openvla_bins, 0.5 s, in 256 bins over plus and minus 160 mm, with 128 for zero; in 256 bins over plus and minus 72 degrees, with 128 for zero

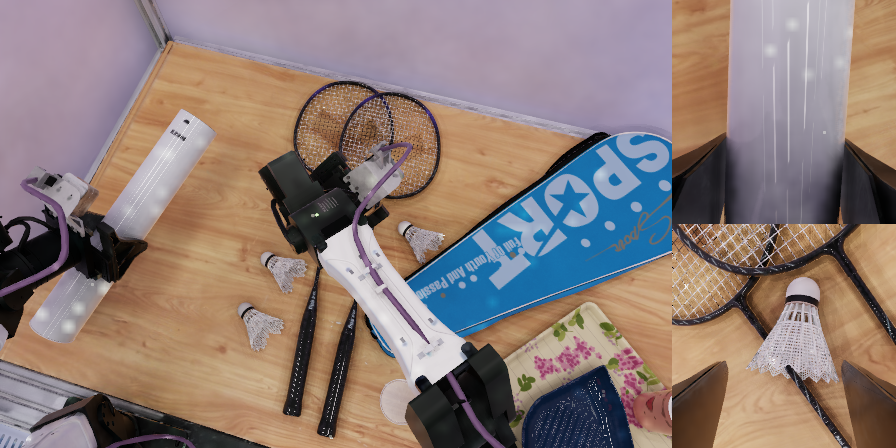R 3 -34 745, 34 -31 89, 63 78 3, 75. L -333 13 675, 49 -47 73, 83 51 -23, 64. Camera 745, 0 -37 -93

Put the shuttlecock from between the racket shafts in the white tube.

130 127 133 128 128 128 216 128 128 128 128 128 128 69
